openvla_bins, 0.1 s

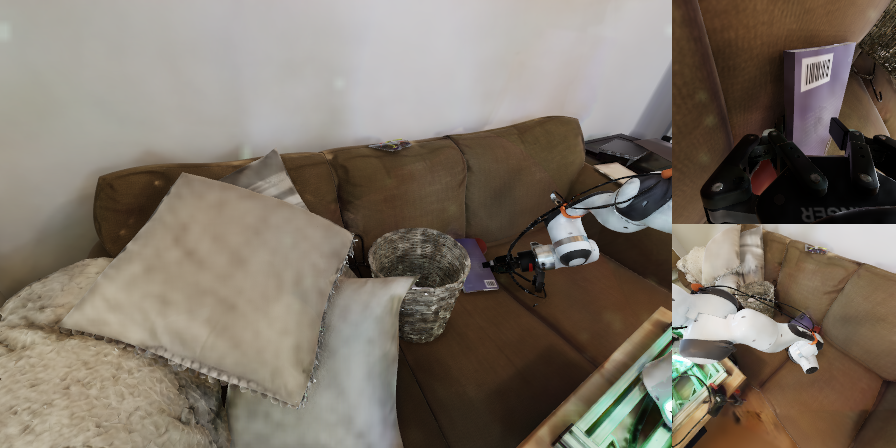R 564 166 1246, -90 23 37, -44 -42 -80, 61. Camera 864, 5 -82 -57

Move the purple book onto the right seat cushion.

128 128 128 128 129 128 175
